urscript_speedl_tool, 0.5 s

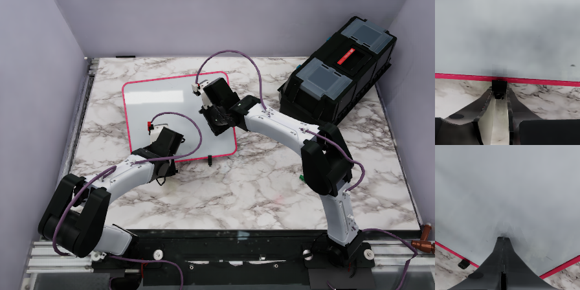R -16 862 544, -41 79 46, 76 2 65, 0. L -173 929 425, -12 84 52, 98 1 20, 14. Camera 956, 0 88 48, 100 0 0

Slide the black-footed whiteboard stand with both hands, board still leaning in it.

speedl(in_tool([0.053, -0.049, 0.041, 0.05, 0.30, -0.05]), a=5) # right
rq_move(255) # right
speedl(in_tool([0.042, -0.087, 0.028, -0.06, -0.01, 0.08]), a=5) # left
rq_move(230) # left
